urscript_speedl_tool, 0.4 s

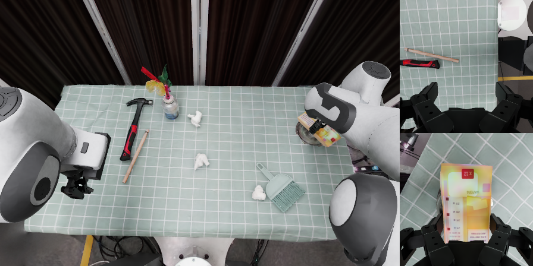R 459 819 375, 2 100 -2, -81 1 -59, 67. L -264 595 143, 0 100 -2, -9 -3 -100, 85. Camera 896, 1 92 39, 100 -1 0

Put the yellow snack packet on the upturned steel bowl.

speedl(in_tool([-0.001, 0.000, 0.000, -0.01, 0.01, 0.00]), a=5) # right
rq_move(54) # right
speedl(in_tool([0.000, 0.000, 0.000, 0.00, 0.00, 0.00]), a=5) # left
rq_move(0) # left
